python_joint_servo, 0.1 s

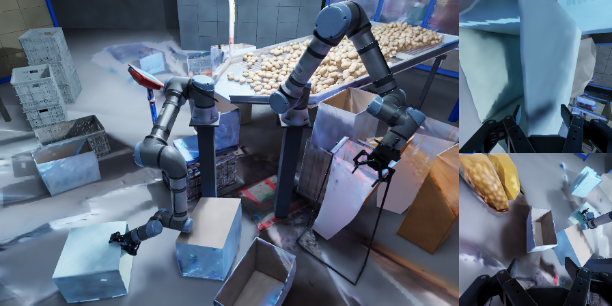R joints -220 -116 -114 -56 58 84, -516 -438 781, -26 51 -82, 54 78 32, 87. L joints 76 -206 -58 6 35 -24, -453 723 234, 7 82 -56, -11 57 82, 75. Camera -1394 69 1517, 82 3 -57, 3 -100 0
right.servo_j([-3.839, -2.021, -1.983, -0.977, 1.021, 1.460])
right.gripper.move(0.087)
left.servo_j([1.332, -3.602, -1.011, 0.113, 0.616, -0.427])
left.gripper.move(0.075)

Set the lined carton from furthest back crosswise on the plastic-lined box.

left.servo_j([1.305, -3.568, -1.038, 0.145, 0.616, -0.474])
left.gripper.move(0.033)
